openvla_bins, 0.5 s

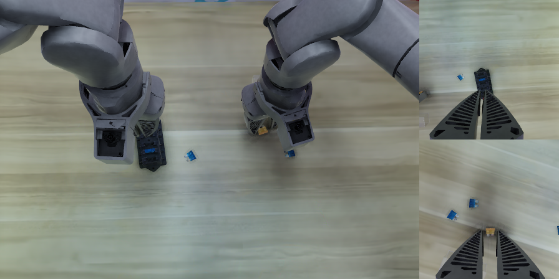R 105 -29 809, -2 27 96, -95 30 -10, 28. L -116 -17 691, -1 26 97, -100 -4 0, 7. Base. Camera 786, 2 -26 -96

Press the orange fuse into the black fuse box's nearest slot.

130 128 126 129 129 127 64 128 128 128 128 128 128 14 128 128 128
